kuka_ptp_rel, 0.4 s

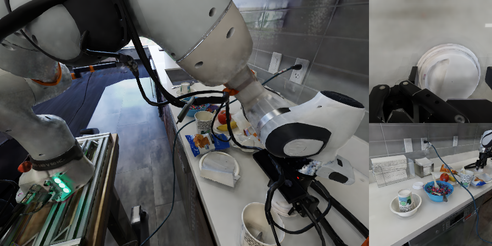R joints -32 50 14 -88 -15 135 -12, 651 -238 17, -3 1 -100, 1 100 1, 88. Camera 315 -445 496, 17 81 -55, 97 -23 -3

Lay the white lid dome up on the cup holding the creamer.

PTP_REL {A1 0.38, A2 0.08, A3 -0.26, A4 0.16, A5 -0.30, A6 0.07, A7 -0.01}
GRIP(88.4)
